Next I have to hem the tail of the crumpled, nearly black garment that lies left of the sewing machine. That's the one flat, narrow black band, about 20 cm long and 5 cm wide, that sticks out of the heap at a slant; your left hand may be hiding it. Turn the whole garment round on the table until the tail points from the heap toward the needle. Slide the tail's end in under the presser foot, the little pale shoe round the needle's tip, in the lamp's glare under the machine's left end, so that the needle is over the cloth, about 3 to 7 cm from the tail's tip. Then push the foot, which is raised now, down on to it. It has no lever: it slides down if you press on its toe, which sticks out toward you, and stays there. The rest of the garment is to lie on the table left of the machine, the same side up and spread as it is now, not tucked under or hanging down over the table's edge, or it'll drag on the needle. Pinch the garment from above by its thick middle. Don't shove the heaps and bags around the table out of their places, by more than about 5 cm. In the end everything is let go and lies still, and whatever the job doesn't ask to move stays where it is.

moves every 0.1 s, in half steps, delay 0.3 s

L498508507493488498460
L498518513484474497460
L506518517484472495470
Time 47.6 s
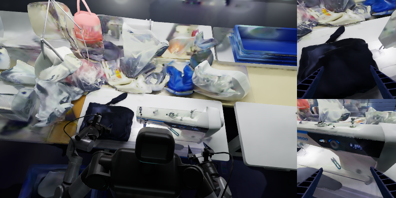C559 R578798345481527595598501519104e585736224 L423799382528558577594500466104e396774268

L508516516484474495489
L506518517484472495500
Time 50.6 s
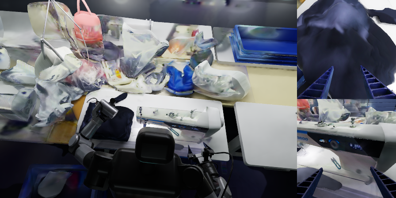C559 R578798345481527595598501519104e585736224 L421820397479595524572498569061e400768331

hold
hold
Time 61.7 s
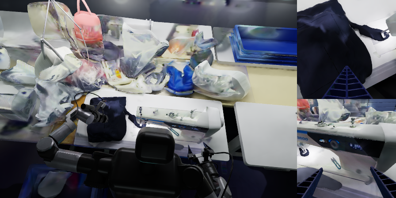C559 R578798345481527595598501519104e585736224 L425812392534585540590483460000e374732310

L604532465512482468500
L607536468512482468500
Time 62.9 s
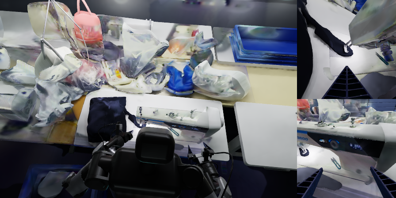C559 R578798345481527595598501519104e585736224 L472833380549550571582445482000e400781278

L515512526
L507504508
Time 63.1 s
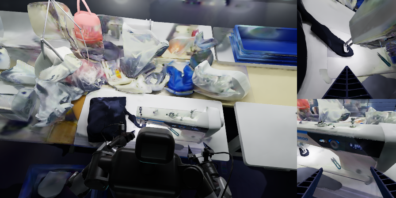C559 R578798345481527595598501519104e585736224 L475837382549550571581444483000e404785280

L502502499
hold
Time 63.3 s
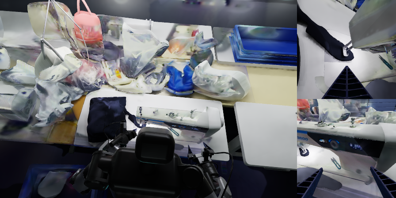C559 R578798345481527595598501519104e585736224 L478839386549550571581444483000e406787283

hold
L503502503
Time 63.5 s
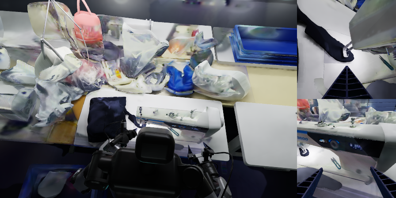C559 R578798345481527595598501519104e585736224 L478839387549550571581444483000e407787284

L504504505
L506504506
L506504506
L506504506
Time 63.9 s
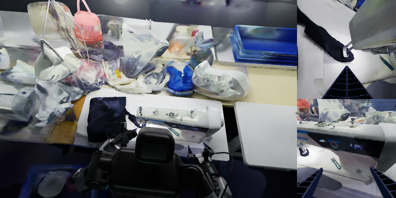C559 R578798345481527595598501519104e585736224 L478839387549550571581444483000e407787284

L504504507
L505502509
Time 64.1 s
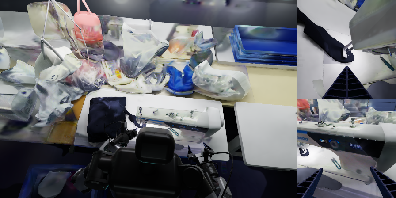C559 R578798345481527595598501519104e585736224 L479840387549550571581444483000e408788285

L504502507
L506502506
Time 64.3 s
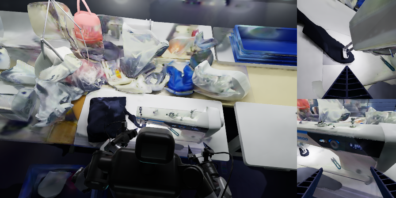C559 R578798345481527595598501519104e585736224 L479840388549550571581444483000e408788286

L506504506
L507504508
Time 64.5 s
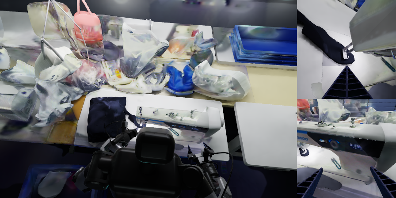C559 R578798345481527595598501519104e585736224 L479841389549550571581445483000e408788286

L504504507
L504502507
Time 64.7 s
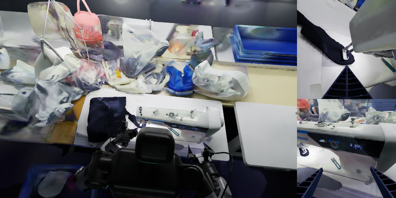C559 R578798345481527595598501519104e585736224 L480841389549550571581444483000e409789287

L504502507
L507502508
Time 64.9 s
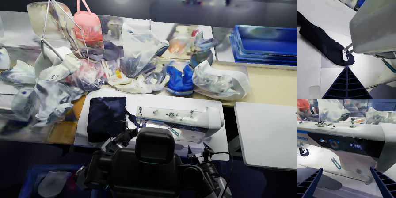C559 R578798345481527595598501519104e585736224 L480842390549550571581444483000e410789288

L507502508
L506502506
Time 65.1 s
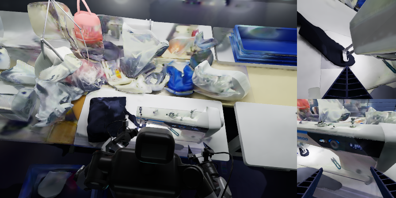C559 R578798345481527595598501519104e585736224 L481842391549550571581445483000e410789288

L504502507
L505502509
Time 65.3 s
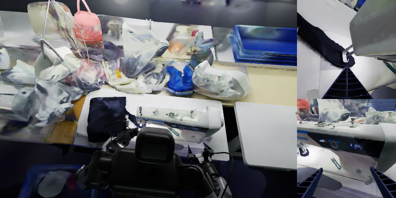C559 R578798345481527595598501519104e585736224 L481842391549550571581444483000e410790289

L507502508
L506502506
